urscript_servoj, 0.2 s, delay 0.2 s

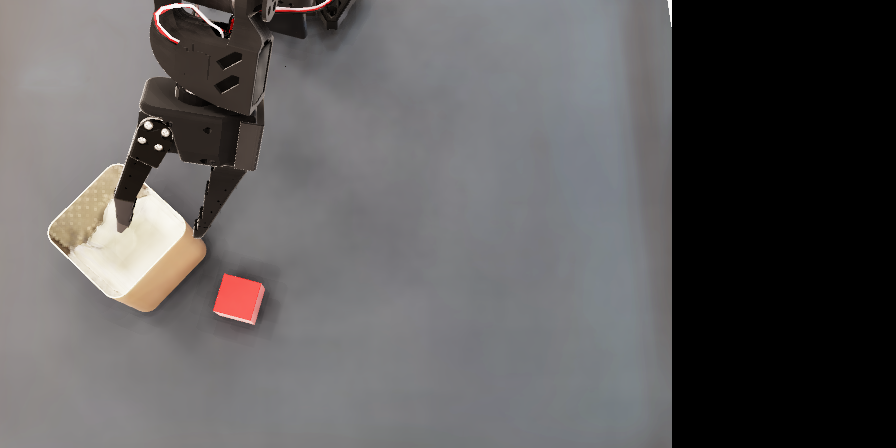R joints 17 -33 40 40 -70, 222 -74 116, 66 -21 -72, 7 97 -21, 39. Camera 334 28 551, -24 1 -97, 0 100 1
servoj([0.2895, -0.5841, 0.6973, 0.7045, -1.2231])
rq_move(168)

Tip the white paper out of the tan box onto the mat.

servoj([0.3308, -0.4987, 0.6846, 0.5794, -1.5452])
rq_move(184)
